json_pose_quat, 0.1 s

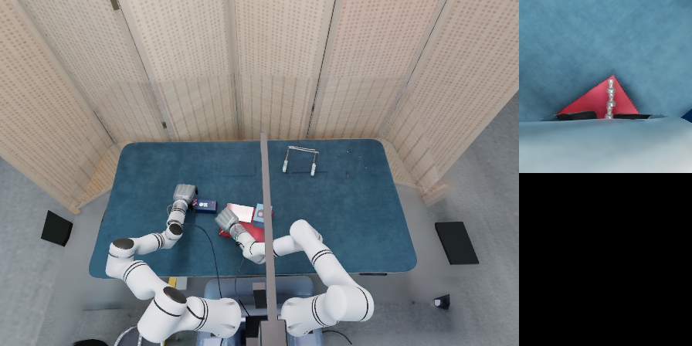R 390 130 28, -13 13 -98, 73 68 0, 17, tips -13 98 108, -33 119 134, -34 87 88, -48 86 75, -63 84 62. L 506 278 61, -3 -35 -94, 100 -10 0, 80, tips 12 84 129, 28 154 138, 35 91 91, 42 91 65, 60 93 55. Camera -105 12 1300, 52 -3 -85, -3 -100 1
{"right": {"position": [0.390, 0.130, 0.028], "rotation": [0.084, -0.399, -0.913, -0.035], "gripper": 0.017, "thumb": [-0.013, 0.098, 0.108], "index": [-0.033, 0.119, 0.134], "middle": [-0.034, 0.087, 0.088], "ring": [-0.048, 0.086, 0.075], "little": [-0.063, 0.084, 0.062]}, "left": {"position": [0.506, 0.278, 0.061], "rotation": [0.119, 0.729, 0.661, -0.131], "gripper": 0.080, "thumb": [0.012, 0.084, 0.129], "index": [0.028, 0.154, 0.138], "middle": [0.035, 0.091, 0.091], "ring": [0.042, 0.091, 0.065], "little": [0.060, 0.093, 0.055]}}

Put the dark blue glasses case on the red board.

{"right": {"position": [0.387, 0.100, 0.047], "rotation": [0.079, -0.416, -0.905, -0.047], "gripper": 0.022, "index": [-0.033, 0.118, 0.133]}, "left": {"rotation": [0.119, 0.730, 0.660, -0.131], "gripper": 0.078}}
